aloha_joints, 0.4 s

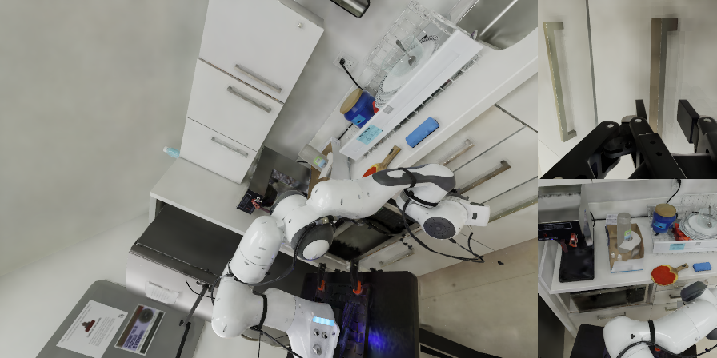R joints -53 85 18 -78 97 154 -75, 559 -300 -251, 72 20 -67, 64 18 75, 34. Camera -15 -772 544, 50 85 -15, 30 -34 -89
[-0.925, 1.490, 0.318, -1.369, 1.696, 2.681, -1.306, 0.39]

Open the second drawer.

[-0.835, 1.616, 0.308, -1.175, 1.651, 2.694, -1.204, 0.40]
